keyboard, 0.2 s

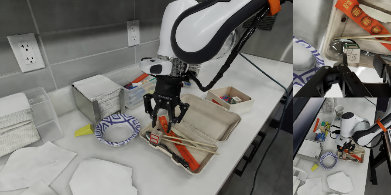R 50 356 387, -11 97 -21, 89 0 -45, 48. Camera 431, 0 54 84, 100 -1 0

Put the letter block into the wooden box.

> a1 f6 s2 x1
